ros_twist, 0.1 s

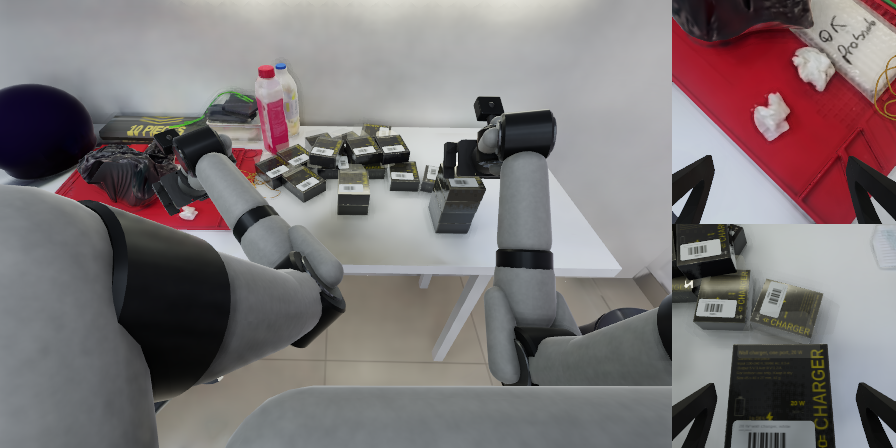R 626 -210 157, 71 0 -70, -1 -100 0, 90. L 605 369 95, 48 43 -76, 67 -75 -1, 84. Base. Camera 64 63 562, 70 0 -72, 0 -100 0

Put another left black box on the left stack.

right_twist: {linear: {x: 0.003, y: -0.188, z: 0.112}, angular: {x: -0.21, y: -0.08, z: -0.17}}
right_gripper: {position: 0.090}
left_twist: {linear: {x: 0.000, y: 0.000, z: 0.000}, angular: {x: 0.00, y: 0.00, z: 0.00}}
left_gripper: {position: 0.085}
cmd_vel: {linear: {x: 0.000, y: 0.000}, angular: {z: -0.01}}
